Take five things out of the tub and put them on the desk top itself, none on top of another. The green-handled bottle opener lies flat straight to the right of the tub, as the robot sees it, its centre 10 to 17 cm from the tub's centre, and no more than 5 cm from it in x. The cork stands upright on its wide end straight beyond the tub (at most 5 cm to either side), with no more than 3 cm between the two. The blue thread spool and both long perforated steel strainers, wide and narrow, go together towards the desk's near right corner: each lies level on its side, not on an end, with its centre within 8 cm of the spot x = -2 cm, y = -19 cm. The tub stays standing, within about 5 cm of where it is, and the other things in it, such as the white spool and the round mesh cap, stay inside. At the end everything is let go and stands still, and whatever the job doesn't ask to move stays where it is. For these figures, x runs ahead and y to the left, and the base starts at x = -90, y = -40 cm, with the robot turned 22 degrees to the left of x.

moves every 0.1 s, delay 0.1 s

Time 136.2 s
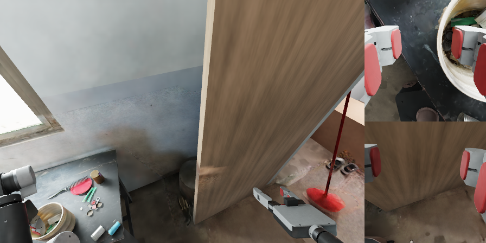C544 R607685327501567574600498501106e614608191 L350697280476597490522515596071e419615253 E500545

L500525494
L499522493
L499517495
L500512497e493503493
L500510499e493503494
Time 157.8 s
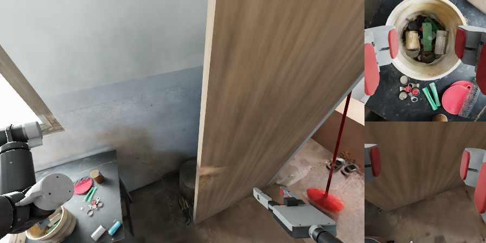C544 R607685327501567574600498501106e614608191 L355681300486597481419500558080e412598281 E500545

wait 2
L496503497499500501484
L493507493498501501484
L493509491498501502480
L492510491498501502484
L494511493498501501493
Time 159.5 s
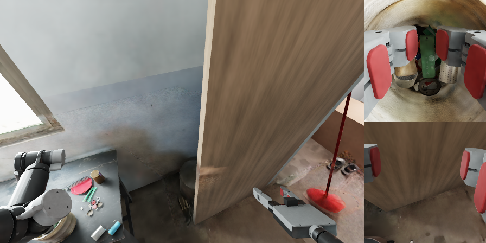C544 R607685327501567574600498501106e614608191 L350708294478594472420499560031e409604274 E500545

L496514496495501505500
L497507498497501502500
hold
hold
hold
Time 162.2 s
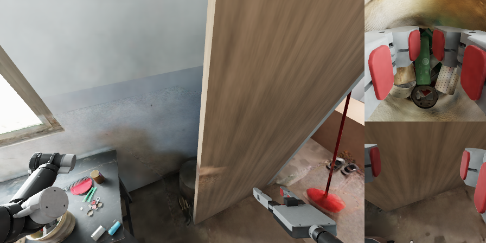C544 R607685327501567574600498501106e614608191 L349711294474591468419498559023e406603277 E500545

L505481507
L506477508
L505475508
L503469505
L501463502
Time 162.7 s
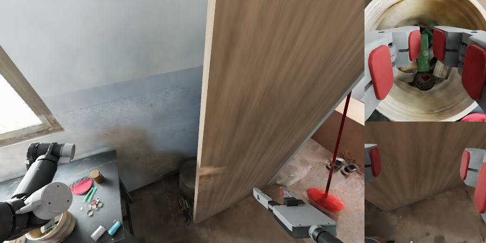C544 R607685327501567574600498501106e614608191 L351699297474591468419498559023e410601279 E500545

L500467502
L501473503
L502482504503500498521
L503490505506500495522
L504493505506500495524
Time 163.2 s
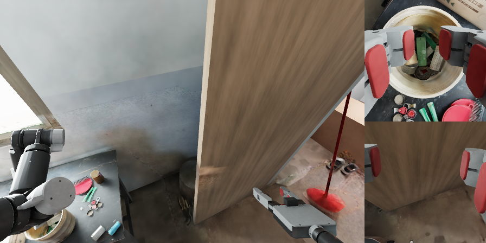C544 R607685327501567574600498501106e614608191 L352684298476593471419498559041e413598281 E500545

L503493505506500495517
L504492506506500495524
L504492506506499495519
L502496503504499497505
hold
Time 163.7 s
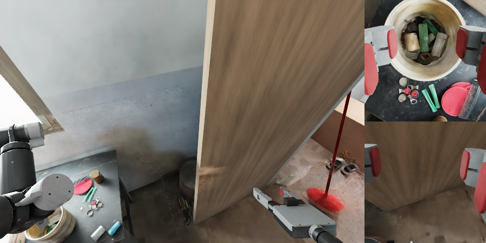C544 R607685327501567574600498501106e614608191 L354681300485597481419499559080e412598281 E500545

hold
hold
hold
hold
hold
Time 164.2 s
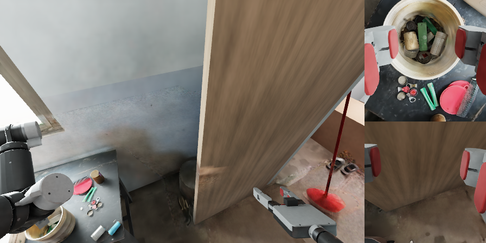C544 R607685327501567574600498501106e614608191 L354680301485597481419499558079e412598281 E500545

hold
hold
hold
hold
hold
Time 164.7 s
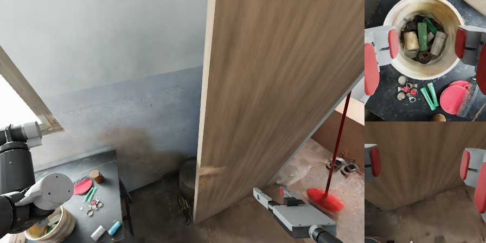C544 R607685327501567574600498501106e614608191 L354681301485597481419499558079e412598281 E500545

hold
hold
hold
hold
L505501507503518497500
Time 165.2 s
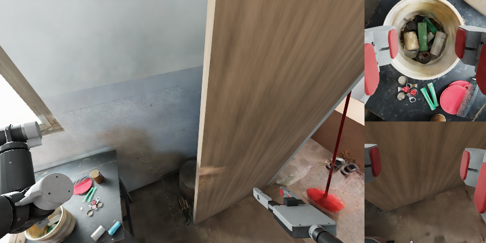C544 R607685327501567574600498501106e614608191 L354681301485597481419499558080e412598281 E500545

L509502514506535493500
L511504514507537492500
L511503515508537493500
L511503515508538493494
L510503515508538493494
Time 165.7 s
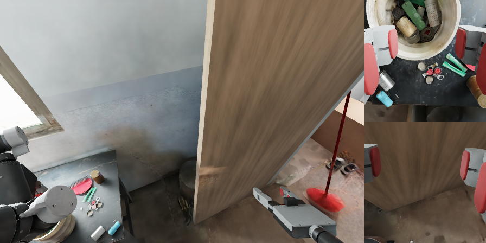C544 R607685327501567574600498501106e614608191 L360682308493600501470497595077e412603276 E500545

L510502515508538493500
L509502514507537493500
L507505513507536493500
L505508510507535493500
L503517506504518496500
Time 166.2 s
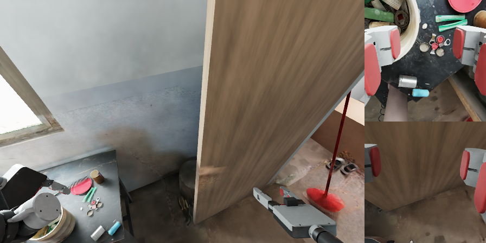C544 R607685327501567574600498501106e614608191 L366684317513598514542482589074e400606271 E500545

L500525503
L502530500
L501532499
L501527498
L502522499
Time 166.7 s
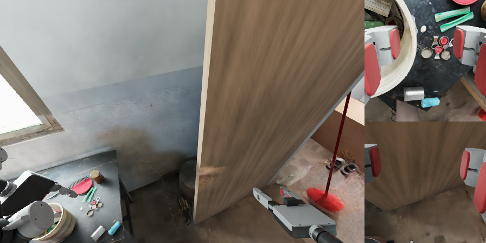C544 R607685327501567574600498501106e614608191 L366698318516598515549479584075e397609267 E500545

L502520501
L502519501
L502517501
L501517500
L500509500
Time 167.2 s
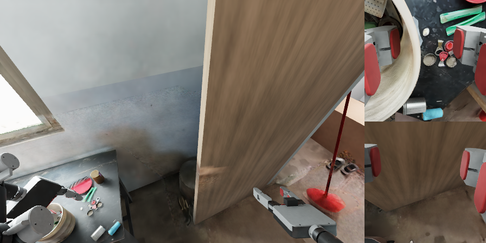C544 R607685327501567574600498501106e614608191 L367709319516597515549479585075e397610265 E500545

L501502499
hold
hold
hold
hold
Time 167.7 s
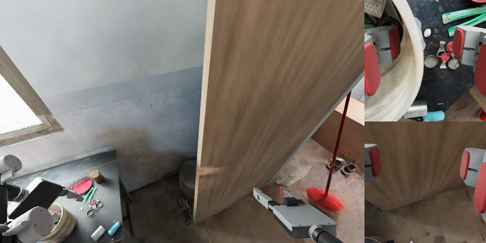C544 R607685327501567574600498501106e614608191 L367711319517598515549479585075e396610264 E500545

hold
L499502500
L499504500500500501500
L499504500
L499505500
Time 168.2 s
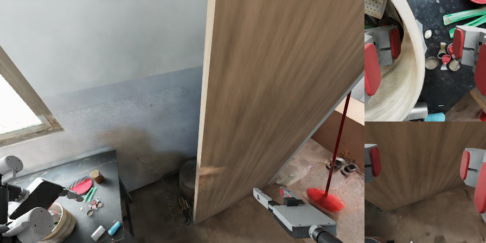C544 R607685327501567574600498501106e614608191 L367712319516598515549479585075e397611264 E500545

L499505500500499501500
L499504500
L500505499501500501500
L499505500
L499504500500503501500
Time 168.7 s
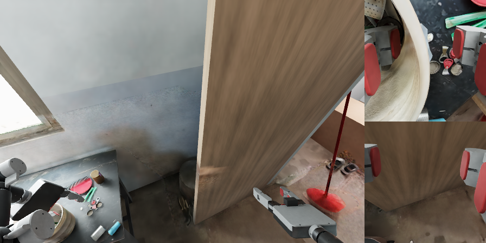C544 R607685327501567574600498501106e614608191 L366714319514598516548479585075e397611263 E500545

L497503501500506501500
L498501500500504500500
L499500500
hold
hold
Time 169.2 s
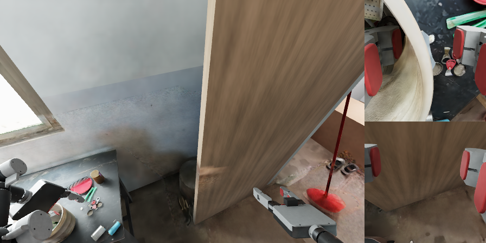C544 R607685327501567574600498501106e614608191 L366715319514598515552479583074e396611263 E500545

hold
L497500499500507500500
L495499499501513500500
L496499499501509501500
hold
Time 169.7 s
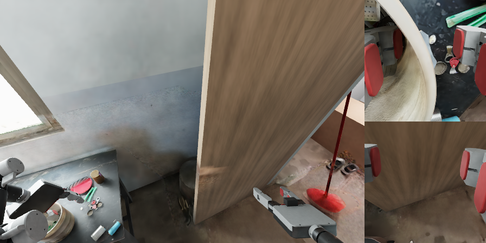C544 R607685327501567574600498501106e614608191 L365715319516598514561479577074e393611263 E500545

hold
hold
hold
L500497500500499499500
L500494500
L500493499
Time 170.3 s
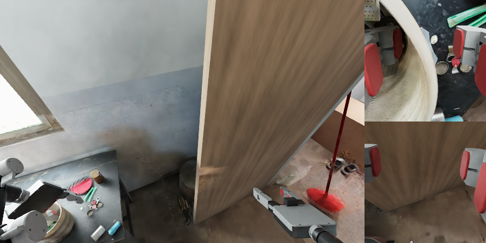C544 R607685327501567574600498501106e614608191 L365715319516598514562479576073e393611263 E500545

L500493499
L500494499
L500494499
L499486497
L498478497
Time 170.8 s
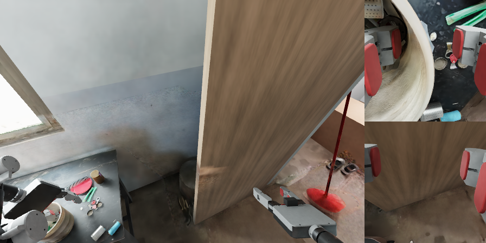C544 R607685327501567574600498501106e614608191 L364710318516598514561479576073e393610263 E500545

L498473497
L498470497
L498465500
L499461501
L498464501
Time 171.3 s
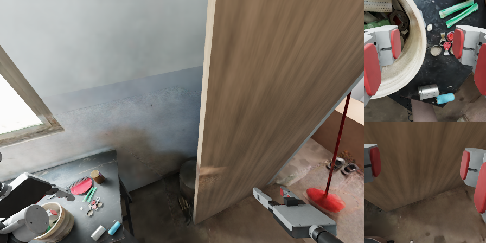C544 R607685327501567574600498501106e614608191 L364694316516598513562479576073e394609266 E500545

L498469499
L494481495497480503500
L491492491494462507500
L493497488493459507500
L492498487493458507500
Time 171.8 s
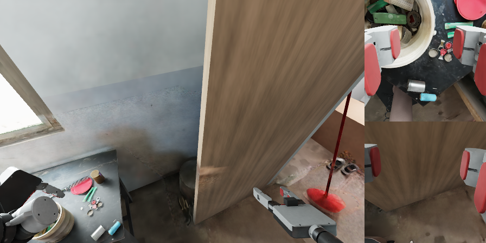C544 R607685327501567574600498501106e614608191 L360683312505599511529488595074e400607271 E500545

L491498486493459507500
L492498487493459507500
L490497486493459507506
L491497487494460507505
L490498487494459507500
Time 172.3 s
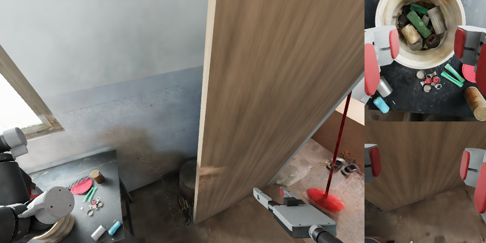C544 R607685327501567574600498501106e614608191 L354682304487599494451499587077e411603276 E500545

L490498488493460506500
L495498494496479503500
L498498500499497501500
hold
hold
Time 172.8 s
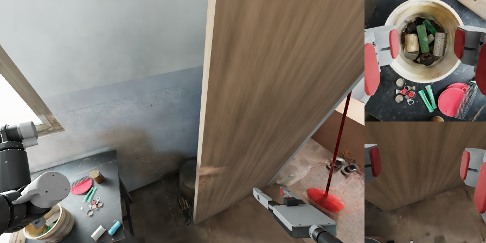C544 R607685327501567574600498501106e614608191 L351681300486597481419499559077e409597282 E500545

hold
hold
hold
hold
hold
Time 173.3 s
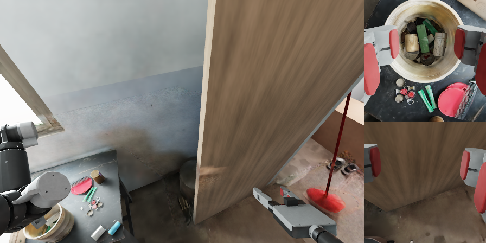C544 R607685327501567574600498501106e614608191 L351681300486597481419499559077e410597282 E500545

hold
hold
hold
hold
L502502488499512499500
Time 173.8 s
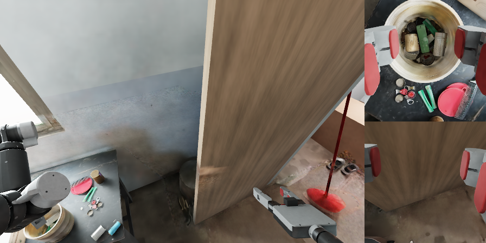C544 R607685327501567574600498501106e614608191 L351681300486597481419499559078e410598281 E500545

L504505476497523498500
L505508465496532497496
L507509459495538496500
L506517464495531497500
L503523474497523498500
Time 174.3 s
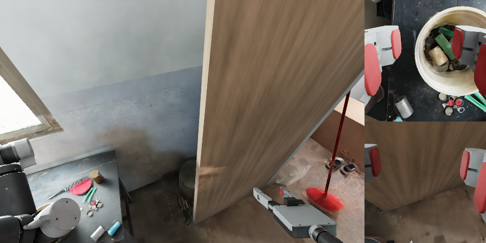C544 R607685327501567574600498501106e614608191 L353685285481597484460508591072e417607269 E500545

L503529485498511499500
L501532495
L501530497
L501528497e496507484
L500524496e495507484
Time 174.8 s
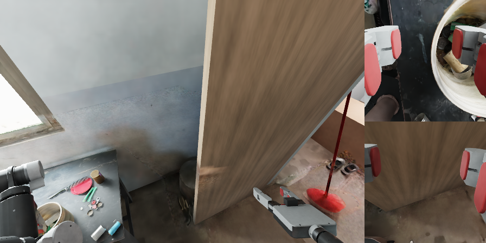C544 R607685327501567574600498501106e614608191 L354700281480597485474510596072e419613258 E500545

L499521494
L500519495
L500518495
L500513497
L500508498
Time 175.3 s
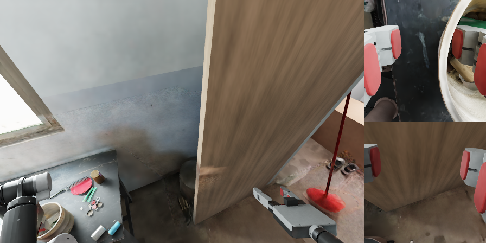C544 R607685327501567574600498501106e614608191 L354711280480597485475510596073e418615252 E500545

L500506499
L500506500
L500506500e496503494
L500506499e495503493
L500504499
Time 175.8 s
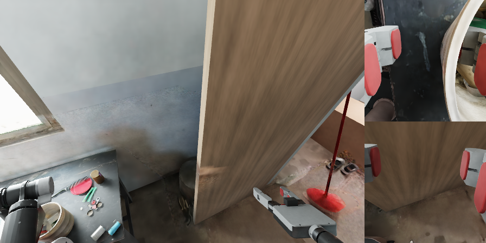C544 R607685327501567574600498501106e614608191 L354715279480597485474510596073e416616251 E500545

hold
hold
hold
hold
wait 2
L503500500502497499500
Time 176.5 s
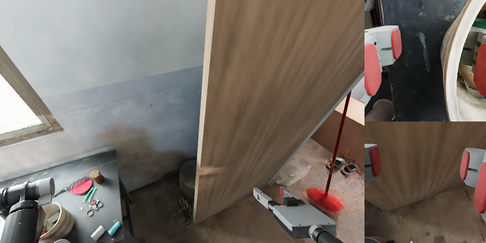C544 R607685327501567574600498501106e614608191 L354715279480597485474510596072e416616250 E500545

L506500501503494498500
L506499503502493497500
L504498505502494497500
L502498507502495498500
L502497507501495498500
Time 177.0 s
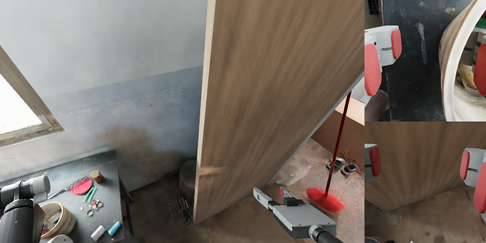C544 R607685327501567574600498501106e614608191 L356715281485598487466507594072e415616252 E500545

L502497507502496497500
L502497507502496497500
L502497506501496498500
L501497507502496498500
L502497507502495498500
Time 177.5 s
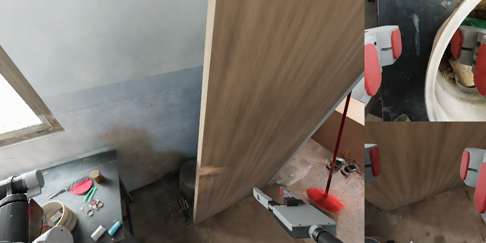C544 R607685327501567574600498501106e614608191 L358714284491599489459507591071e413615255 E500545

L502497507503495498500
L502497507504494497500
L502497506504493497500
L502497507505493497500
L502498506505494497500
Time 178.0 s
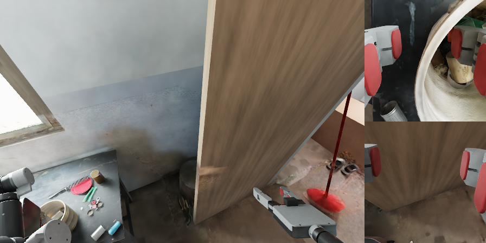C544 R607685327501567574600498501106e614608191 L359712287498600494450504586071e411614257 E500545

L502498505505494498500
L502497506505493498500
L502498503502496499500
L501500501
hold
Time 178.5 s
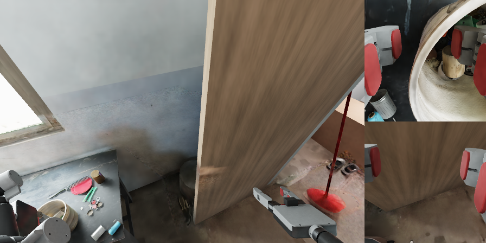C544 R607685327501567574600498501106e614608191 L360711290501600501442500582072e411614257 E500545

hold
hold
L503499498500492500516
L507499495499485501516
L511499500499479501513
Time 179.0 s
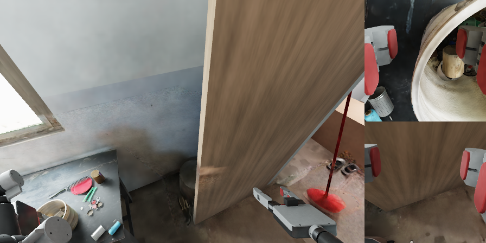C544 R607685327501567574600498501106e614608191 L362711289501600501436500577085e413613258 E500545

L512499506500474500508
L512499509500473500509
L512499511500472500508
L510499513501472500505
L507499513500471500500
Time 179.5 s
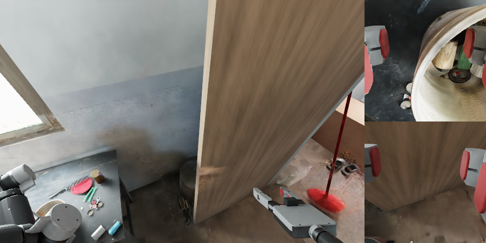C544 R607685327501567574600498501106e614608191 L367711293499600501406499535104e421609263 E500545

L505499515500471499500
L503499517501472500500
L501499516500472500500
L501500516500472499500
L497499517500472500500
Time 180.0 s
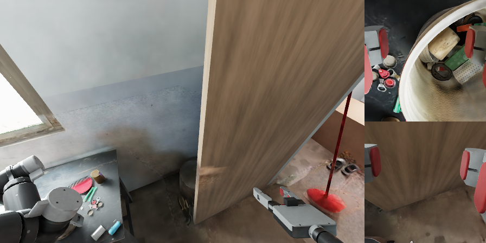C544 R607685327501567574600498501106e614608191 L369711300500600501402500479105e422603272 E500545

L496499515500472500500
L494499515500472500500e500444549
L496500516500471500500e484408568
L503498517502482499500e485433544
R499502501e498496501 L521497525504492496500e491457522
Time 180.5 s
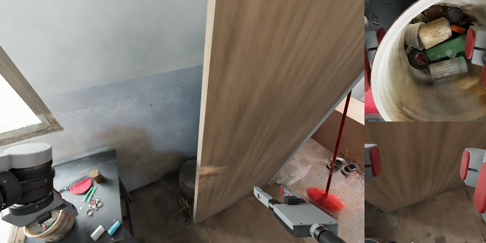C544 R607683328501567574600499500106e615608191 L362710303496600498423496436105e419585288 E500545

Re497491501 L515497516502498497500
R500498500e497488500 L502501502e500501495
R501496500e497487500 L503499502e507511489
Re495483501 L498501502e503507490
R500497499e494479500 Le500501491
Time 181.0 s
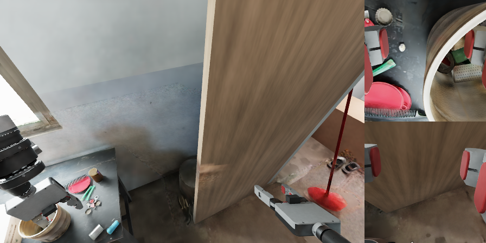C545 R602686326501567574600499500106e610615190 L362712307500600501426500433105e412578294 E500545

R500497499e495479500 Le500501491
R500497500e495479501 Le501501491
Re494479501 Le501501491
Re494479500 Le501501491
Re494479500 Le500501491
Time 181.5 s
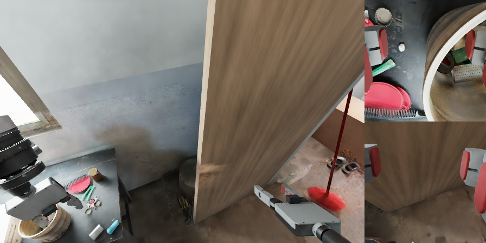C545 R601686326501567574600499500106e610615190 L362712307500600501426500433105e412578293 E500545

Re494479500 Le500501491
Re494479500 Le500501491
Re494479500 Le500501491
Re494479500 Le500501492
Re494479500 Le500501492
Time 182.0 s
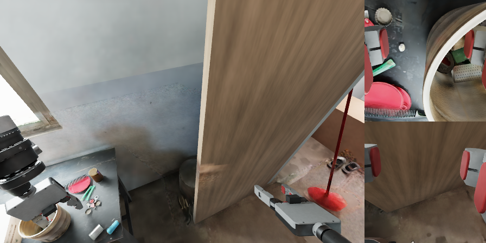C545 R601686326500567574600499500106e610615190 L362712307500600501426500433105e412578293 E500545

Re493479500 Le500501492
Re494479500 Le500500492
Re494479500 Le500501492
Re494479500 Le500501491
Re494479500 Le500501492
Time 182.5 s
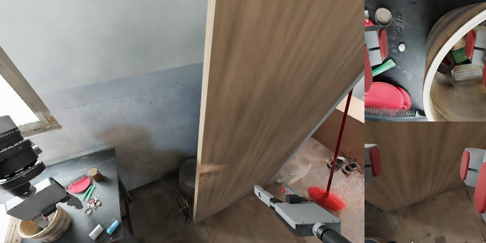C545 R601686326500567574600499500106e610615190 L362712307500600501426500433105e412578293 E500545

Re493479500 Le500501492
Re494479500 Le500501492
Re494479500 Le500501491
Re494479500 Le500501492
Re494479500 Le500501492
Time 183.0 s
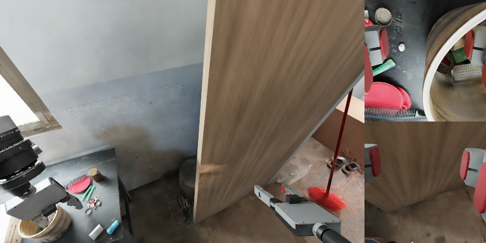C545 R601686326500567574600499500106e610615190 L362712307500600501426500433105e412578293 E500545

Re494479500 Le500501492
Re494479500 Le500500492
Re494479500 Le500501492
Re494479500 Le500501491
Re494479500 Le500501492
